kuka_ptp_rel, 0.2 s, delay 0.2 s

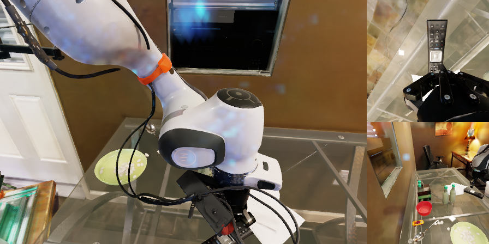R joints 2 24 -15 -123 14 151 -32, 579 -135 81, 9 0 -100, -17 98 -1, 0. Camera 358 -376 555, 32 79 -52, 93 -37 0

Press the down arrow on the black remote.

PTP_REL {A1 0.04, A2 -0.01, A3 -0.04, A4 -0.03, A5 -0.07, A6 -0.02, A7 0.08}
GRIP(0.0)
